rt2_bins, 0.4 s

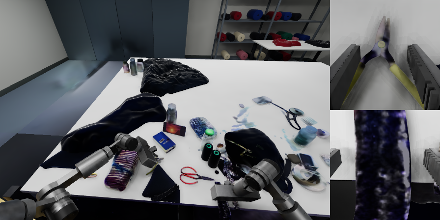R 419 -273 25, 21 0 -98, -3 -100 0, 64. L 633 44 23, 24 -50 -83, -90 -44 0, 35. Base. Camera 140 -1 763, 79 1 -61, 1 -100 0

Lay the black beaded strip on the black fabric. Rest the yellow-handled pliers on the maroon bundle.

0 130 128 124 128 128 132 78 129 126 125 128 128 128 156 128 128 128
